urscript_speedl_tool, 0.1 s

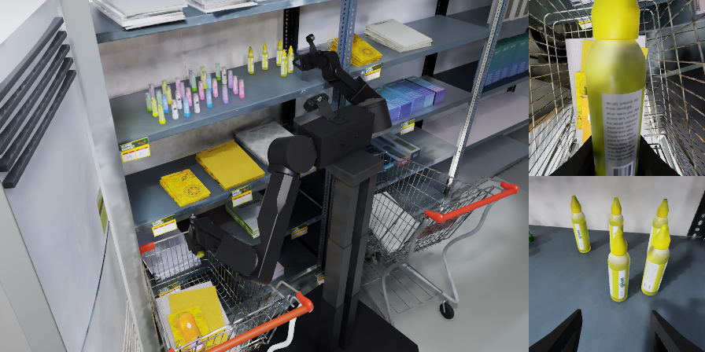R 150 722 1938, -65 30 70, 73 1 68, 54. L -246 1227 1289, -15 95 26, 92 4 39, 27. Camera 1214, 0 56 83, 100 0 0

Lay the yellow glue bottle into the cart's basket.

speedl(in_tool([-0.003, 0.002, 0.000, -0.01, 0.01, -0.02]), a=5) # right
rq_move(114) # right
speedl(in_tool([-0.082, -0.034, 0.233, 0.24, -0.35, -0.02]), a=5) # left
rq_move(254) # left
